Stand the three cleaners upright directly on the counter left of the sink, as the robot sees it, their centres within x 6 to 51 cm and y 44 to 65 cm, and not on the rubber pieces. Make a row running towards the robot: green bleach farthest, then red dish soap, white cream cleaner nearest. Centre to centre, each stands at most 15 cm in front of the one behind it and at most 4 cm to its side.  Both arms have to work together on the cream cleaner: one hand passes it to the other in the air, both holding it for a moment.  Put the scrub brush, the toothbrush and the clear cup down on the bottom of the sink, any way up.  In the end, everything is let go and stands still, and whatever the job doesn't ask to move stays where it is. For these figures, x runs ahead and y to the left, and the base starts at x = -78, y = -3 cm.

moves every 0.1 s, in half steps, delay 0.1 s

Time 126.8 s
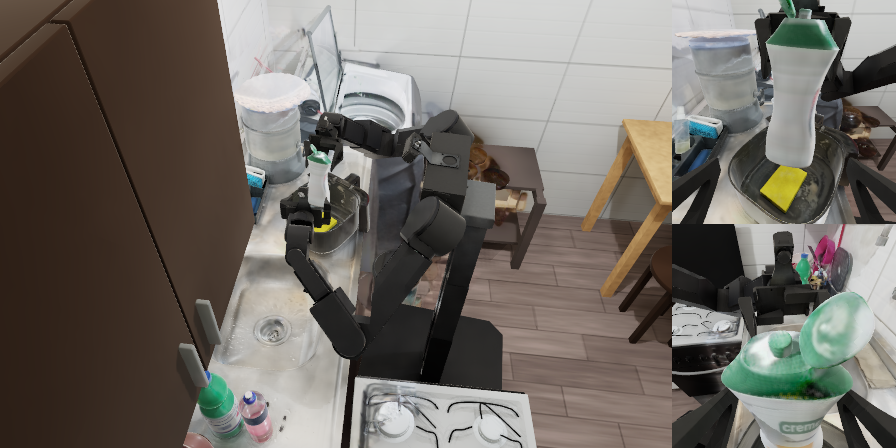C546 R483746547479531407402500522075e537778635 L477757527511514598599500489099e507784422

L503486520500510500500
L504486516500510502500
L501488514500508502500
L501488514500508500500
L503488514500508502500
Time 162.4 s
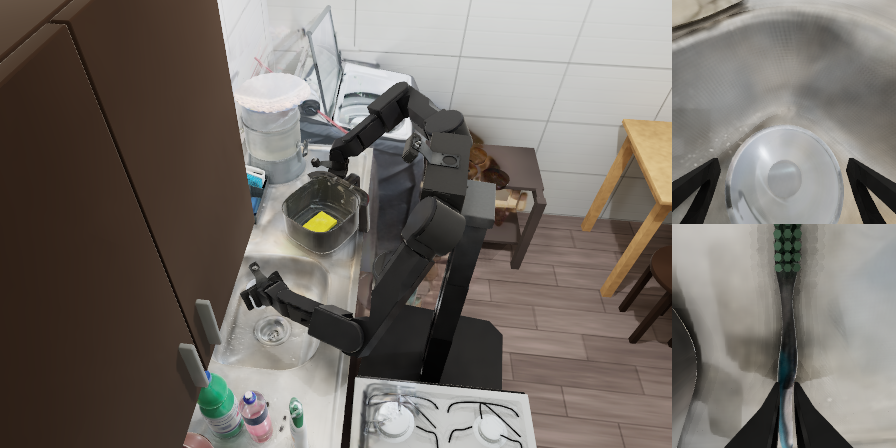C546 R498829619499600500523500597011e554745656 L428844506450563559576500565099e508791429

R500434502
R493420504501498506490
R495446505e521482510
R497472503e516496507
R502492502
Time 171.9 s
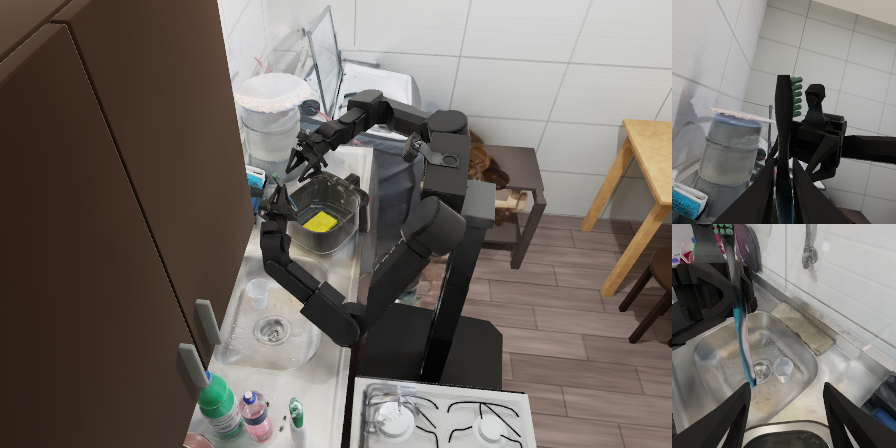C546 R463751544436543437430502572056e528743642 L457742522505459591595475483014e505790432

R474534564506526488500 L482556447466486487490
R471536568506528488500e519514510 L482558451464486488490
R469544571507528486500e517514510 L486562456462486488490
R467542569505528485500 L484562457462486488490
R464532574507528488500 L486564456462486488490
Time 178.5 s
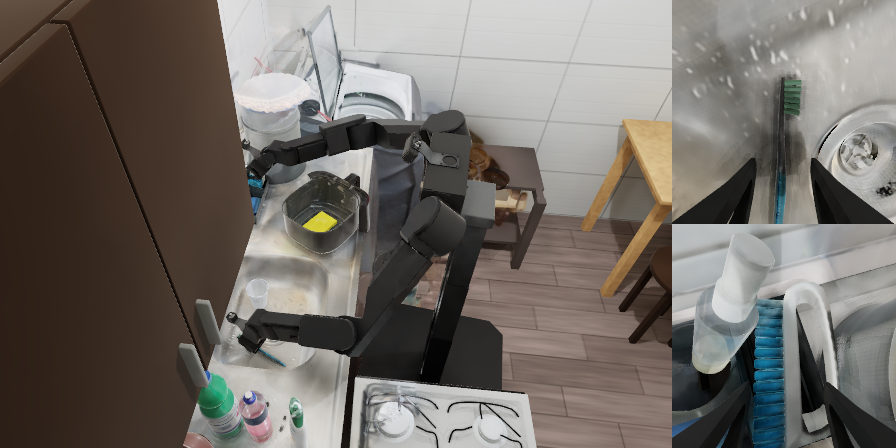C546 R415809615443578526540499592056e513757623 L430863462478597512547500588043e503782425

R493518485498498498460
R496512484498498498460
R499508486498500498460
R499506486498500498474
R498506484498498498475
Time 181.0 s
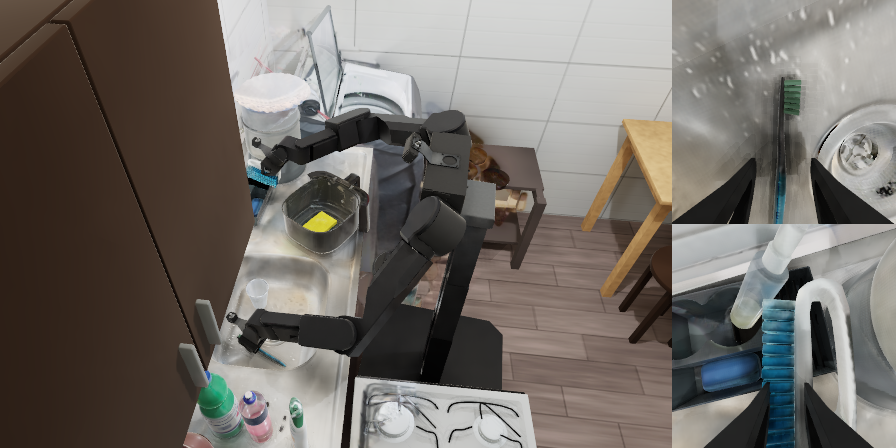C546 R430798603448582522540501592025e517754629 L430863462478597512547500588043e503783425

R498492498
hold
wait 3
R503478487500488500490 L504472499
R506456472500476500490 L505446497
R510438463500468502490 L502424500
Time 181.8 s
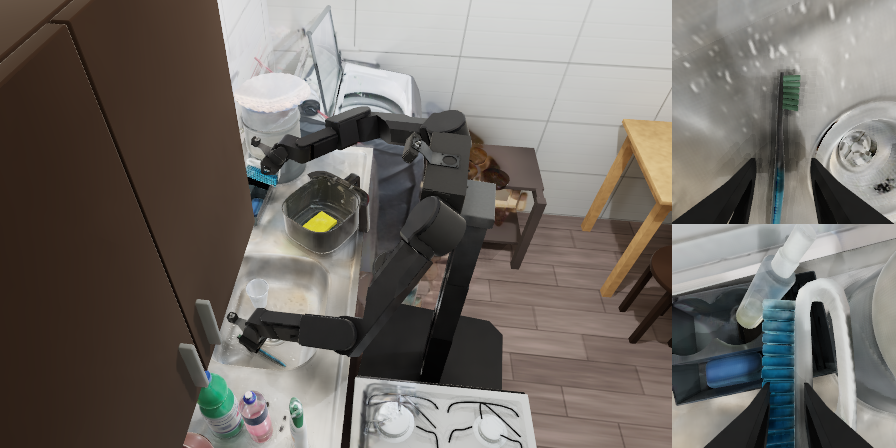C546 R430795601446582520534500594025e517752630 L431862464480597512547499588043e503782424

R511434458500466502490 L496412484
R516446453500464500490 L496412482
R517450451500462500490 L498414492
R520458452500462498490 L495412497
R522462454500462498490 L491408496499502506500
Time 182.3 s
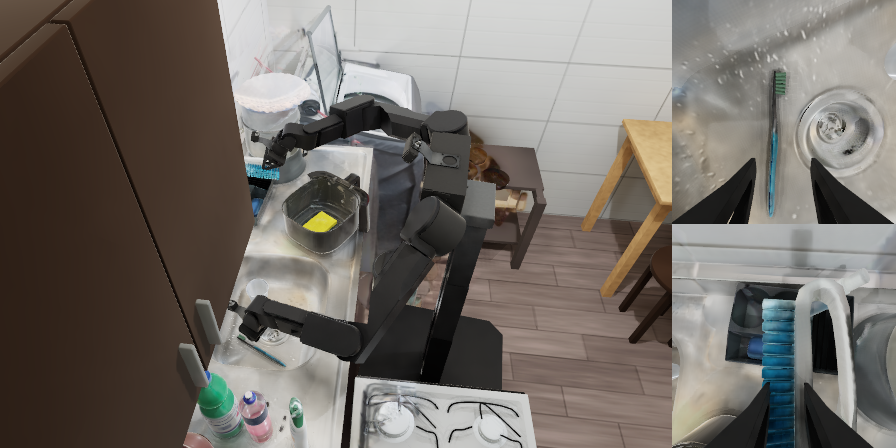C546 R433781590442581502502499600025e520744635 L433846463481598512548498588043e506778417

R522468454498464500490e513496513 L487404495499502506500
R524474453498464500490e513502511 L487404495501502506500
R526482451496462501490 L490406494502502508500
R530494452498464498490 L492408494502502508500
R530498454498464498490 L500408500504506507500
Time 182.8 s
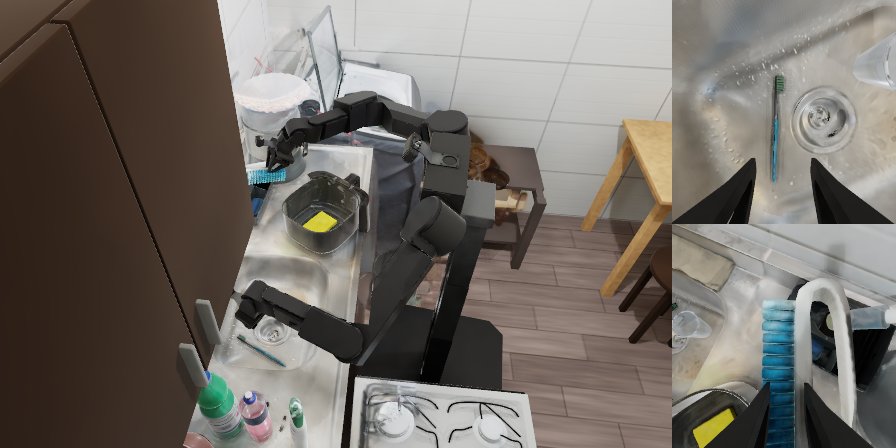C546 R439775577445581482466497594025e522742638 L432828464481597512549498587043e506772413

R532500450495464497490 L501408504504508509500
R532504452496464499490 L508410508505510511500
R532504452498464498490 L513414513509514510500e505446468
R534508451497464497490 L519418518511518512540e509442467
R532510450497464497490 L522422514505520513540
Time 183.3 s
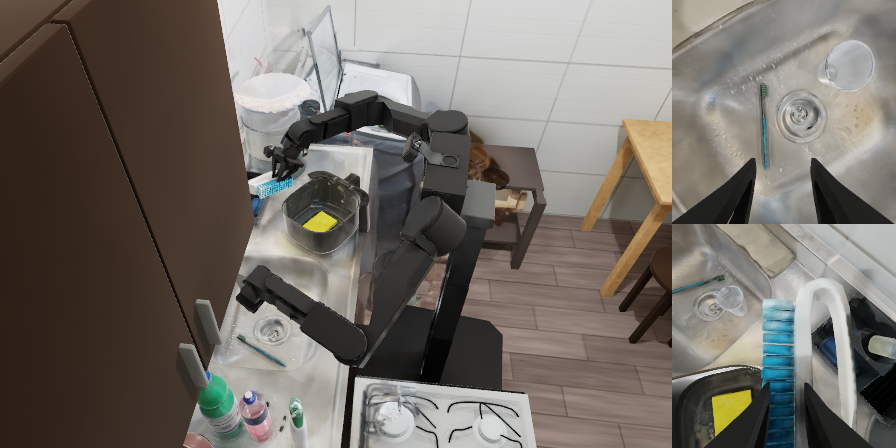C546 R447775564454581464435498576025e523742638 L435810468478595522556494583050e507765408

R531512446497464497490e489518486 L535434527511524512540
R530510444497464497490e483520481 L537438535513526513524
R528512436495462497490 L540442530514526515512
R525508441495462497490 L544452529515528513500e522466472
R524508443497464497490 L546458532515528513500e521466475
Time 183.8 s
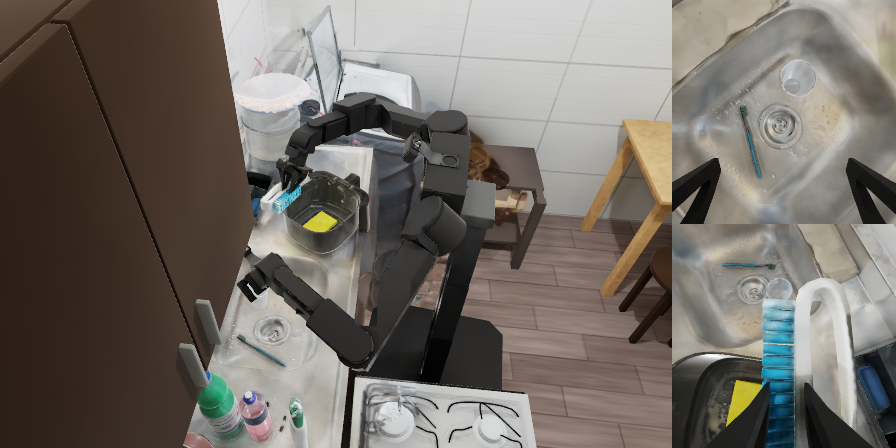C546 R457777552470581450412497548025e521744636 L443796477475589539574491567099e511759403

R524508443497466497490 L544458529511528514500
R525508441497464497490 L548456538515530513500
R525506441497464497490 L547456536515528513500
R521504442497464497490 L548458532515528513500
R523504441499464496490 L547458534515528513500
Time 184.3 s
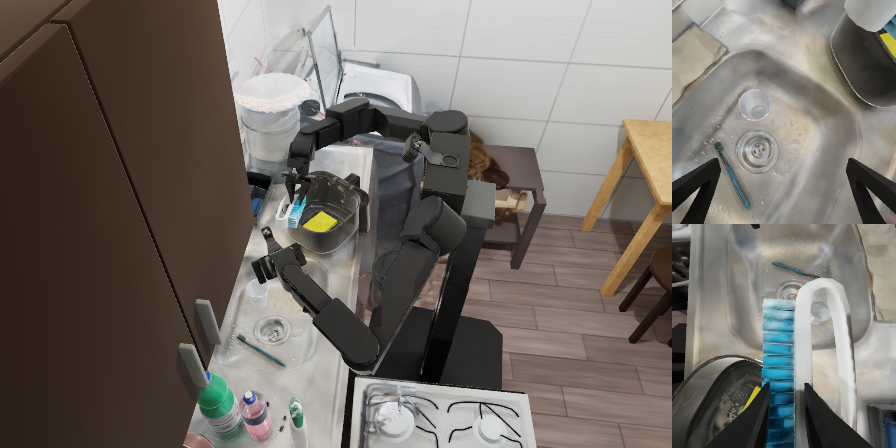C546 R465779539490581442401498515025e515744629 L454787488480579558590491543099e513756400

R520504444500466498490 L547458534515528513500
R520504446498466499490e466508450 L545458537517528512500
R508502465497482497490e480510468 L545460537517528512500
R498500482 L547462543517528512500
R497502495 L533484546512520508500
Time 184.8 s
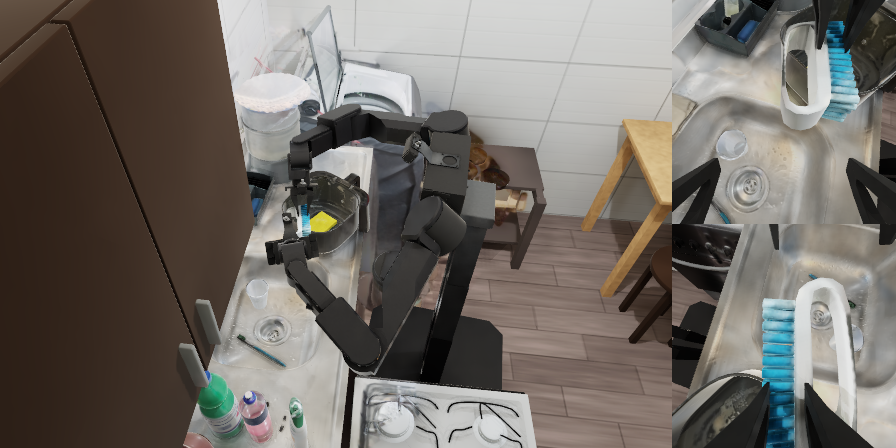C546 R471780529505581442401498489025e508744620 L465778498488567574598497518099e514757400

R497502497 L523502554509516504500
R497502497 L515504538505510503500
R499502496 L508512527e490526519
R499502494 L503518524e490526519
R501498494 L508518535
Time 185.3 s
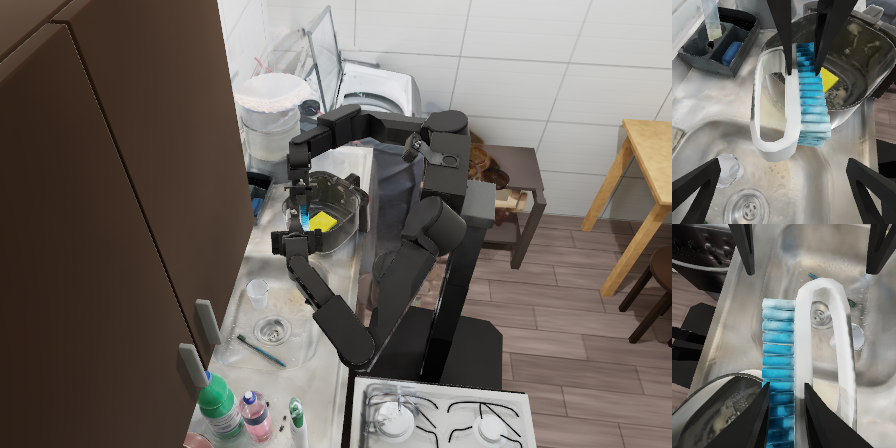C546 R470780529506581442401500490025e508745620 L468779506492563578599500510099e511761404

R501496494 L503508520
R501496496 L501508514
L501510512
L504512516
L501514512
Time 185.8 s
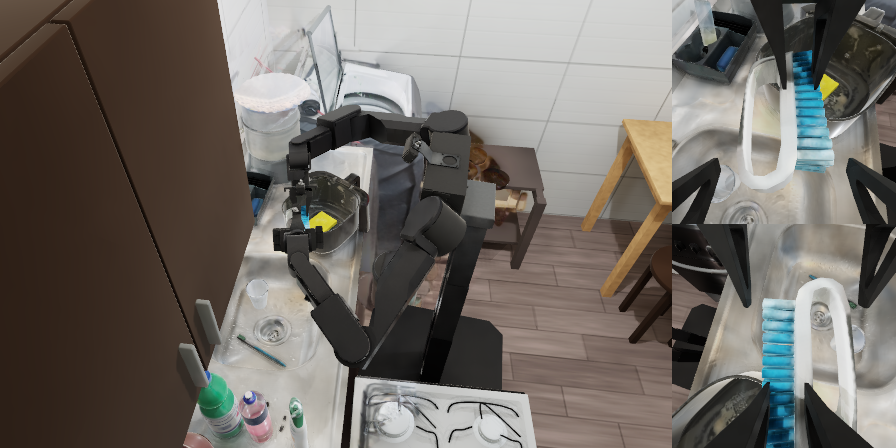C546 R470780528506581441401500490025e508745620 L468781511492562578600501509099e509766408

L501512512
L499512513
L500512510
L501508506500500498460
L500504502500500498460
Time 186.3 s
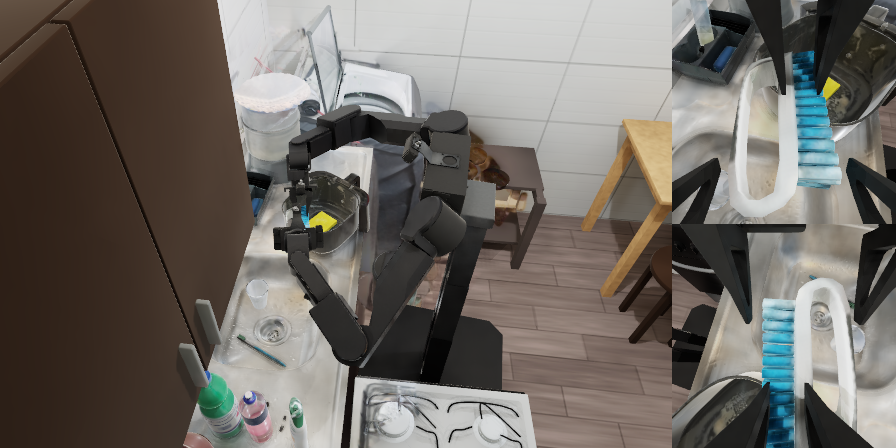C546 R470780528506581441401500490025e508745620 L468783514492562578600501509092e508768410

L500502500500500498460
L502502502500500498460
L502502502500500498460
L504502501500502500460
L504502501500502500460
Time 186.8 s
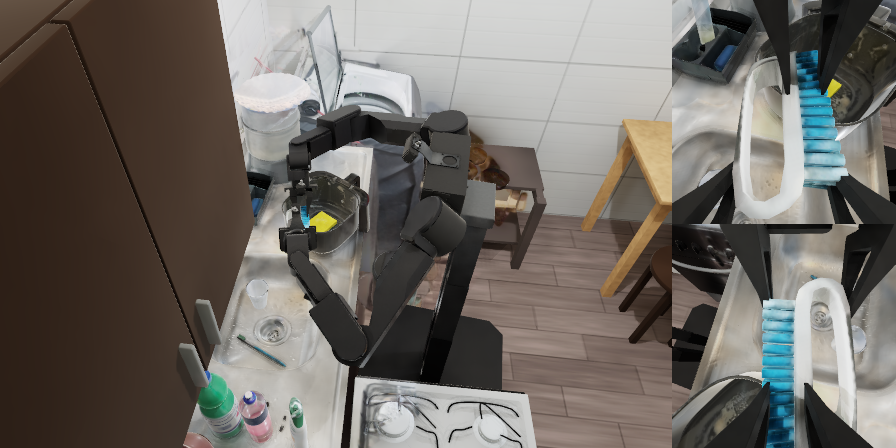C546 R471780528507581441401500489025e508745620 L467784514492562578600500510064e507768410

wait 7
R500498500500500500526
R500496500500500500526
R500498500500500502522
L493490497
L493488497
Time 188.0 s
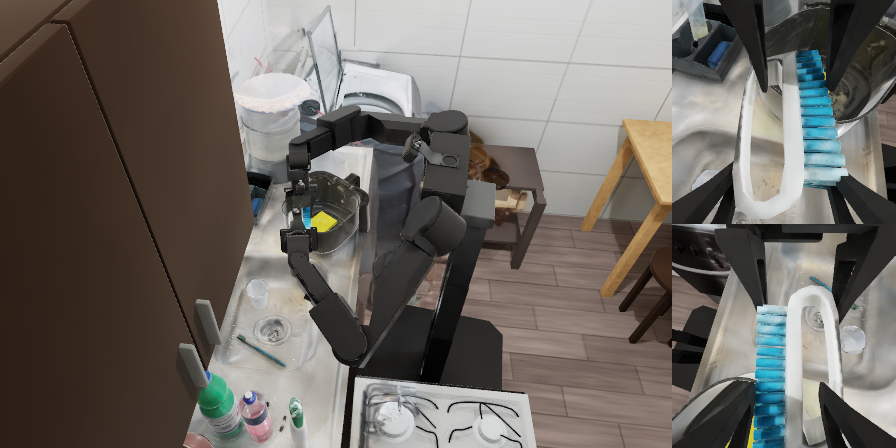C546 R470780528506580441401500490049e508745620 L469786514494563578600499508064e508768409

L496492499
L496492499
R499480515 L499502478
R498462529 L502516454
R493444541 L497536435495496497490
R491442549 L489544427491496498490
R492442547 L478544431489496498490
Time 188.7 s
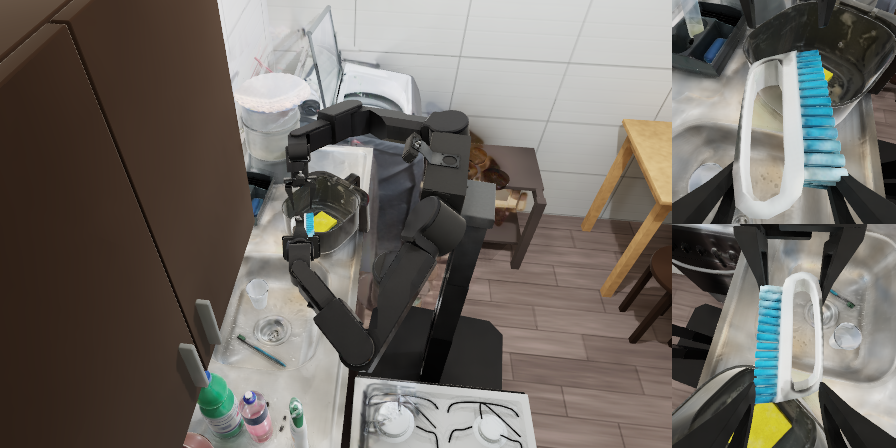C546 R470773533507581441401500489049e509740622 L471788508496562579600500506064e512767405

R492444545 L475548434487496497490
R491446543 L471550437487498497490
R491450543e517442521 L470554439487498497490
R490472529e511452514 L467556438485498497490
R490494521504506499500 L470558439485498495490
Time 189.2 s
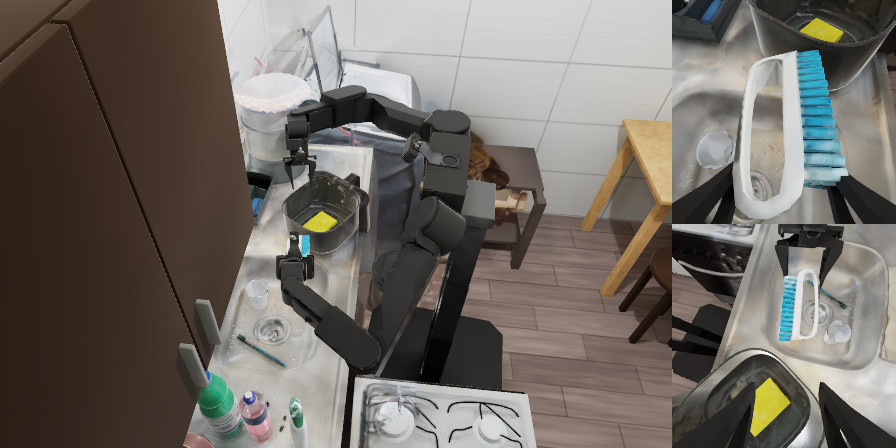C546 R470759541506580440401498488049e512730627 L466798495497568573600501502064e515764402

R498508509 L472562441485498495490
R501510506 L473560445487498497490
R501506506 L477562454489498496490
R501506506e502486501 L481568461491498496490
R501506506e502486501 L485572469493498496490
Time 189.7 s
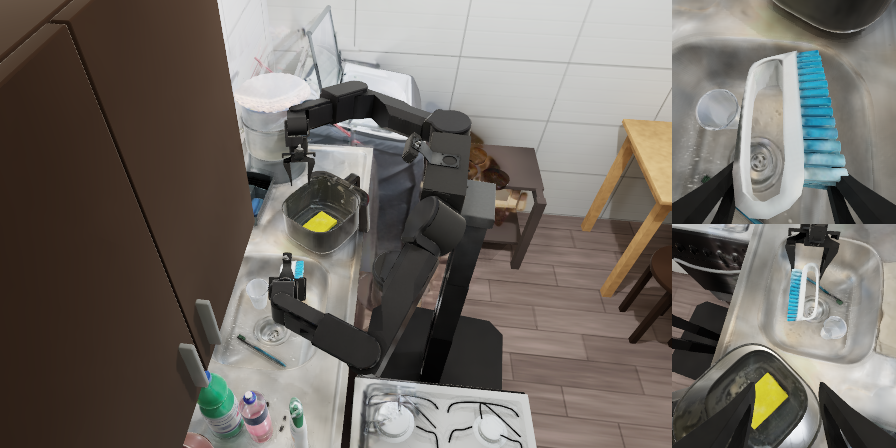C546 R469759542505580441401499489049e513727628 L461812482498577564600502500064e515764402

R498502509 L490574482496498493490
R499492502 L491572488497498495490
R498494500 L491572490
R498494500 L495572497e506548525
R498496500 L498572500e506550527
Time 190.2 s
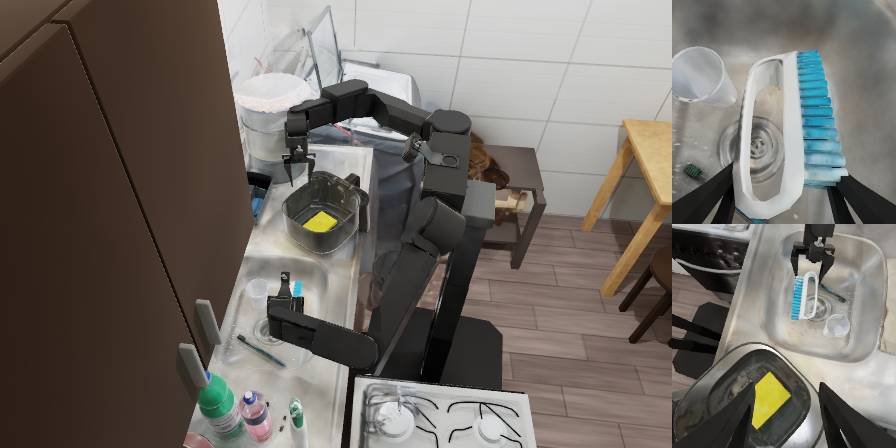C546 R469760542506581441401500490049e513726628 L459830477500580560600501498064e515771406

L499572504503496495490
L500570502
L500544500501496496490
L502540501
L499542502
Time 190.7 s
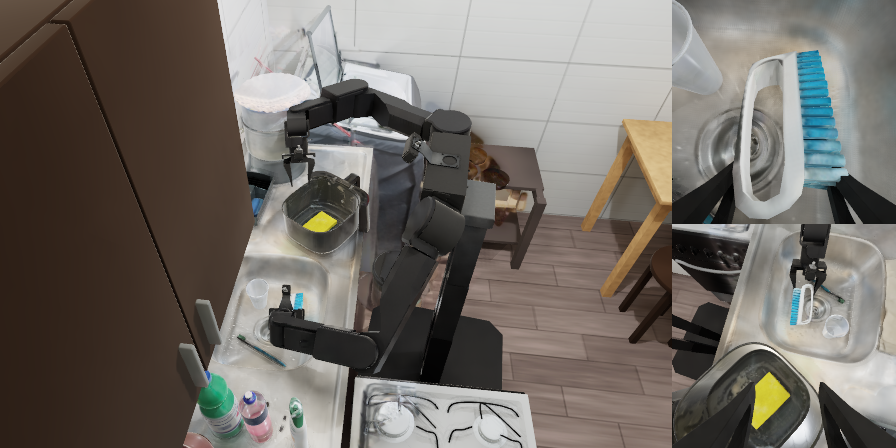C546 R469760542506580441400500490049e513726628 L459844477500580560600501499064e515780411

L503546503
L505534505
L506530501
L506530501
L509530504
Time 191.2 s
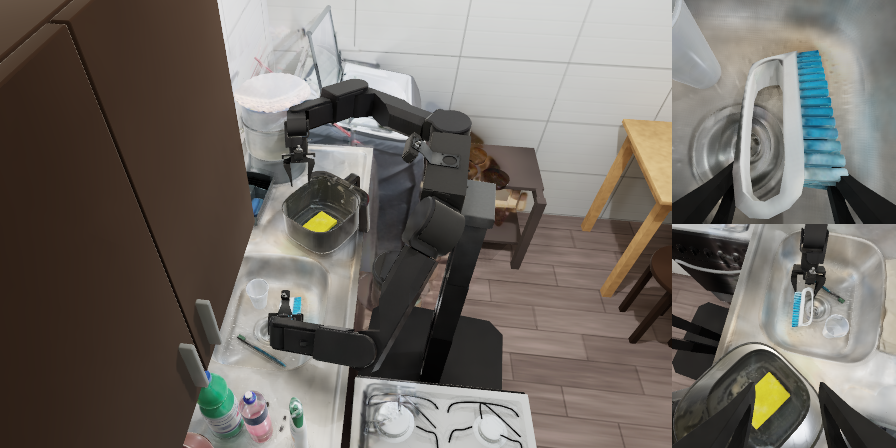C546 R469760542506581441400500490049e513726628 L458851477499579561600501500063e515782413

L507528504
L507526503
L506528501
L508530500
L508528500
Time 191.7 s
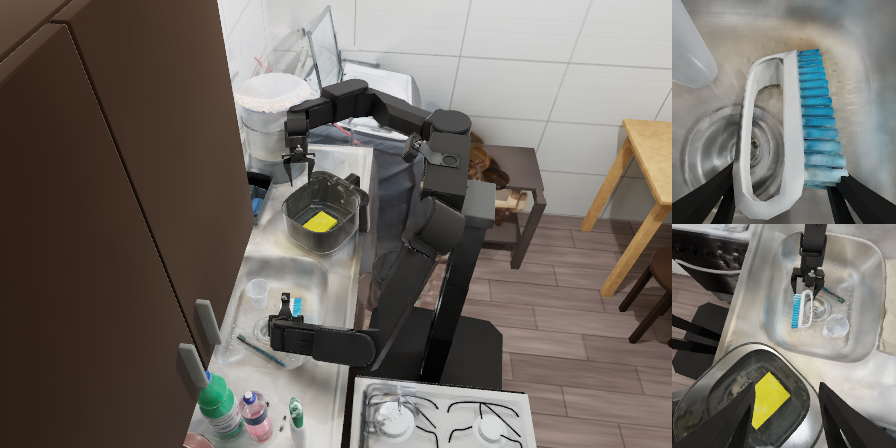C546 R469760542506580441400500490049e513726628 L458853478499578563600501500064e514783415

L510526500497500497530
L510524498495500495530
L512520499497500495526
L507510503501500496507
L507510503
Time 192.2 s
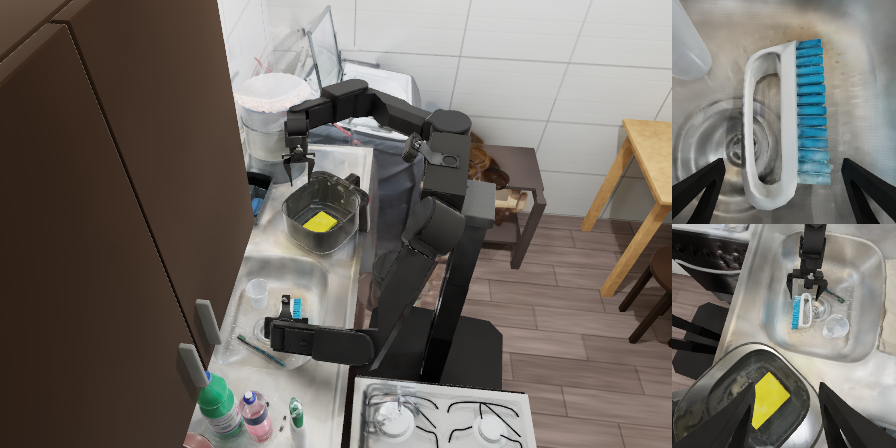C546 R469760542506580441400500490049e513726628 L458856477499579561600501500092e514783415

L504506501
hold
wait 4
L500476492
L500454484
L495434477
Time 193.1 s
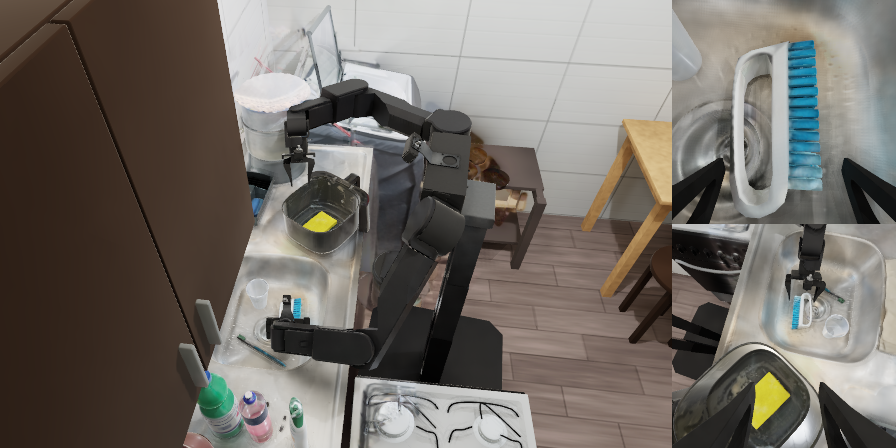C546 R469760542506581441400500490049e513726628 L460856478503579562600497500092e514783415

L492424465497498507500
L492422467497498507500
L499424478
L499424486
L495420487497502505500
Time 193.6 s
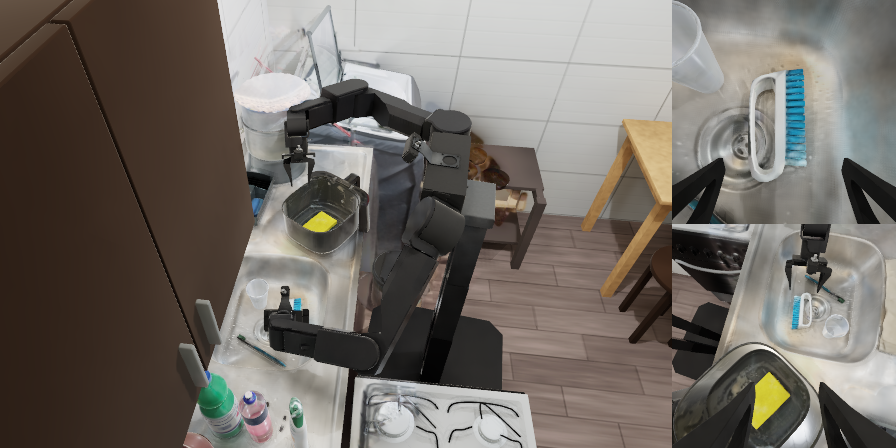C546 R469760542506581441400500490049e513726628 L460840475502578563600497501092e516778409

L493418487496502507500
L491416490497502507500
L500422490497504505500
L498424490495502505500
L498424490497502505500
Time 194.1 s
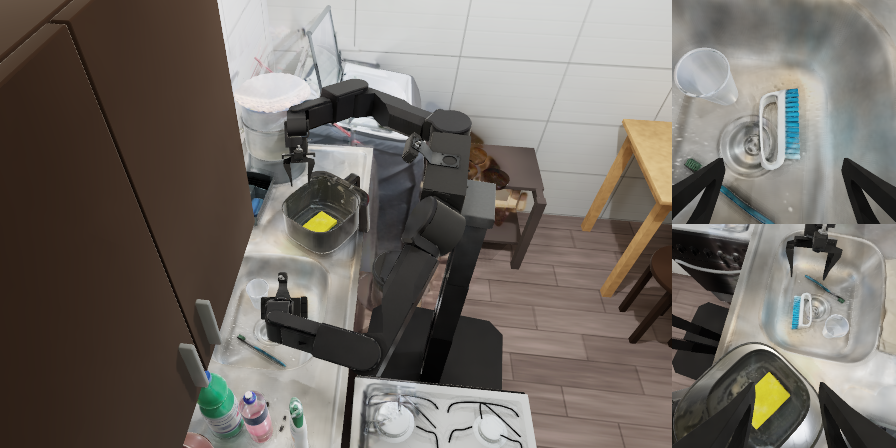C546 R469760542506580441400500490049e513726628 L459822475502578563600497501092e516769404

L500428490497502505500
L500456490
L502478491497502505500
L502492491
L502494491
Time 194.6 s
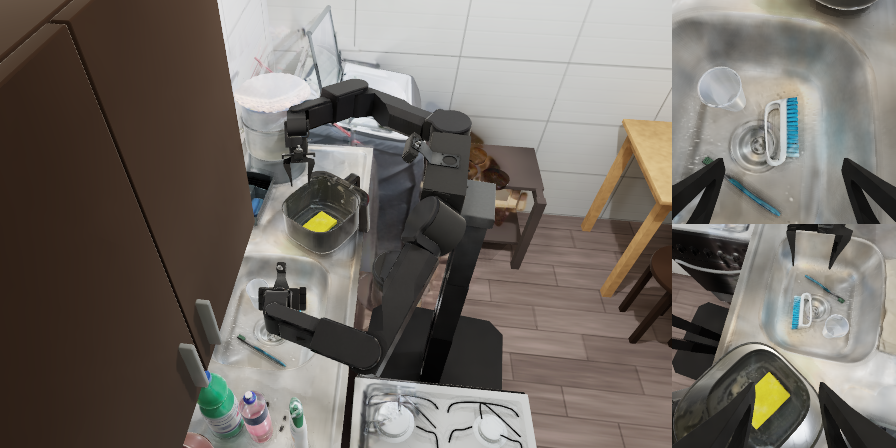C546 R469760542506580441400500490049e513726628 L459812475501578563600499500092e515762401

L500494492
L500492492
L501492494
L501494496
L500496498
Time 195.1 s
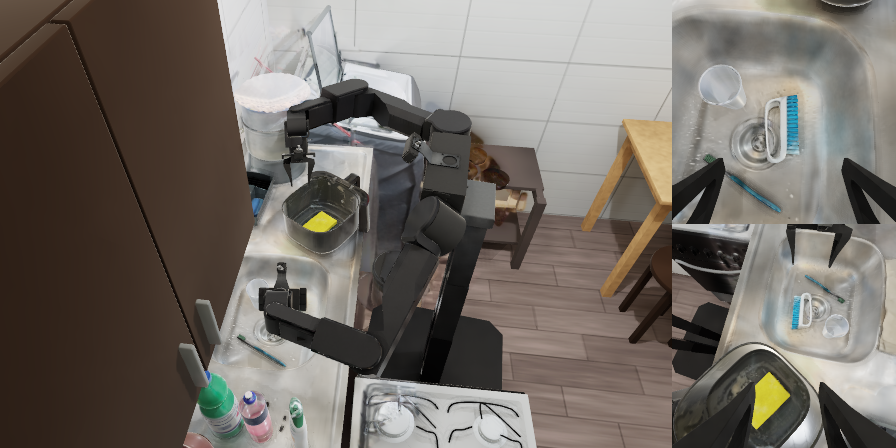C546 R469760542506580441400500490049e513726628 L459812474501578562600499500092e515762401

hold
hold
hold
hold
hold
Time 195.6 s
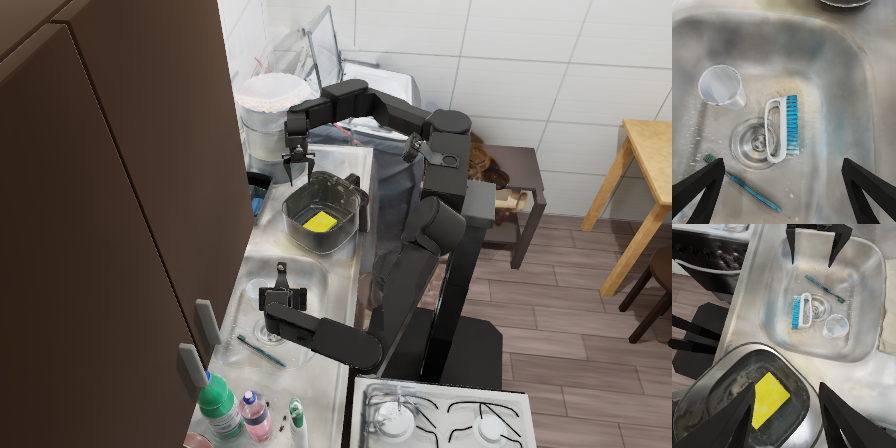C546 R469760542506580441400500490049e513726628 L459812474501578562600499500092e516762401

hold
hold
hold
hold
hold
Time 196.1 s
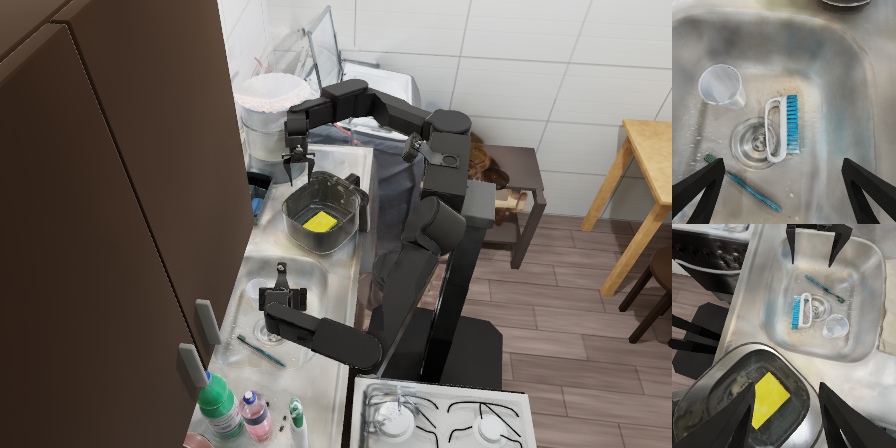C546 R469760542506580441400500490049e513726628 L459812474500578562600500500092e516762401

hold
hold
hold
hold
hold
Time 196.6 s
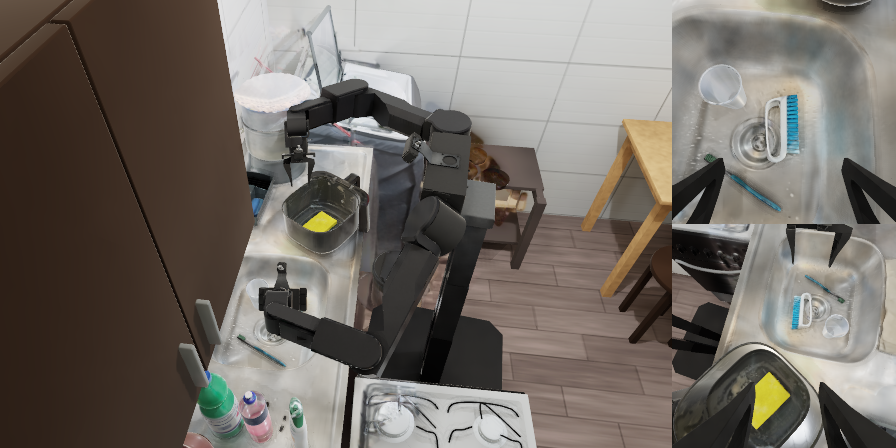C546 R469760542506581441400500490049e513726628 L459812474500578562600500500092e516762401

done
